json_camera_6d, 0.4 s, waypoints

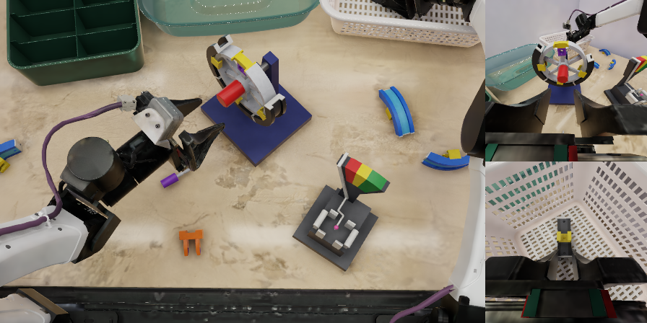R 291 -326 979, -67 -35 65, 62 -74 24, 30. L -56 -71 758, 73 -64 23, 68 69 -25, 49. Camera 848, -1 -33 -94
{"right": {"position": [0.291, -0.326, 0.979], "rotation": [-0.398, -0.569, -0.719, 0.623, -0.743, 0.242], "gripper": 0.030}, "left": {"position": [-0.056, -0.071, 0.758], "rotation": [0.001, -0.336, -0.942, 0.680, 0.691, -0.246], "gripper": 0.049}}

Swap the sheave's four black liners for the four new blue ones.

{"right": {"position": [0.293, -0.325, 0.978], "rotation": [-0.391, -0.568, -0.724, 0.614, -0.747, 0.255], "gripper": 0.016}, "left": {"position": [-0.056, -0.071, 0.758], "rotation": [0.000, -0.336, -0.942, 0.680, 0.691, -0.246], "gripper": 0.050}}
